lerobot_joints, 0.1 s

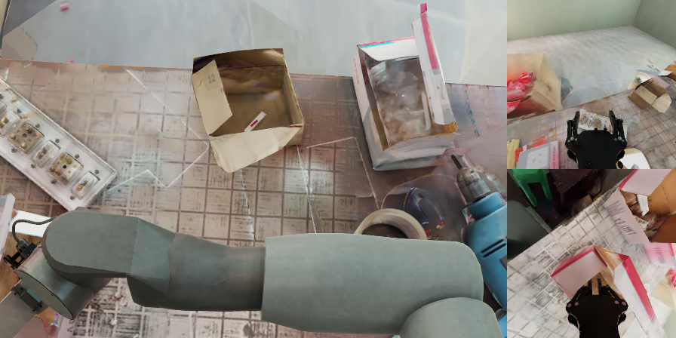R joints 67 -10 -90 -82 -10 32 63, 279 256 45, 4 40 -91, 58 73 35, 12. L joints 12 64 -22 -125 -81 54 13, 471 333 212, 80 -23 -56, -26 -96 2, 70. Camera 149 -22 949, 31 3 -95, 9 -100 0
{"right_j1.pos": 67.0, "right_j2.pos": -9.7, "right_j3.pos": -89.6, "right_j4.pos": -81.7, "right_j5.pos": -9.9, "right_j6.pos": 32.4, "right_j7.pos": 62.7, "right_grip.pos": 17, "left_j1.pos": 12.1, "left_j2.pos": 64.2, "left_j3.pos": -21.9, "left_j4.pos": -124.5, "left_j5.pos": -80.8, "left_j6.pos": 54.4, "left_j7.pos": 13.0, "left_grip.pos": 100}

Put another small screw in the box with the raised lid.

{"right_j1.pos": 70.0, "right_j2.pos": -7.3, "right_j3.pos": -89.2, "right_j4.pos": -85.8, "right_j5.pos": -7.0, "right_j6.pos": 34.1, "right_j7.pos": 63.0, "right_grip.pos": 15, "left_j1.pos": 12.1, "left_j2.pos": 64.2, "left_j3.pos": -21.9, "left_j4.pos": -124.5, "left_j5.pos": -80.8, "left_j6.pos": 54.4, "left_j7.pos": 13.0, "left_grip.pos": 100}
